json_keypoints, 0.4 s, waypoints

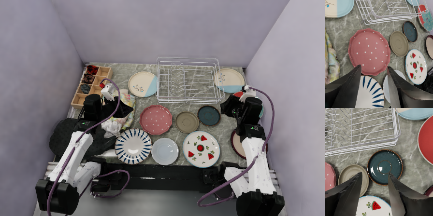R 307 -304 228, 88 7 -47, -6 -97 -25, 44. L 278 180 219, 70 -59 -40, -33 -76 55, 44. Camera -126 11 985, 47 0 -88, 3 -100 2
{"right": {"points": [201.5, -312.8, 284.5, 308.7, -273.0, 236.0, 305.1, -335.2, 219.8]}, "left": {"points": [193.6, 251.4, 266.4, 267.1, 155.9, 236.5, 288.4, 204.9, 201.1]}}

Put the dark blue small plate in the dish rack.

{"right": {"points": [256.7, -367.0, 228.9, 326.2, -306.8, 146.9, 322.0, -358.0, 124.7]}, "left": {"points": [330.7, 274.4, 241.0, 395.9, 188.6, 181.2, 407.8, 235.9, 152.8]}}
